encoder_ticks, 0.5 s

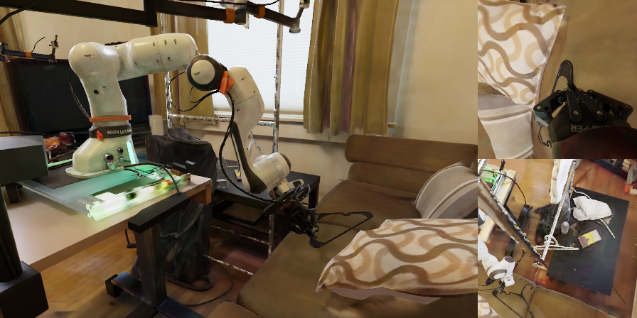R joints -55 82 -1 -75 -112 147 46, 326 -617 72, -13 -72 -68, -11 69 -72, 7. Camera -520 -850 596, 81 52 -27, 54 -84 0
1420,2978,2033,1200,779,3726,2576,7

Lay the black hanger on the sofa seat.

1440,3072,2019,1293,716,3698,2639,0
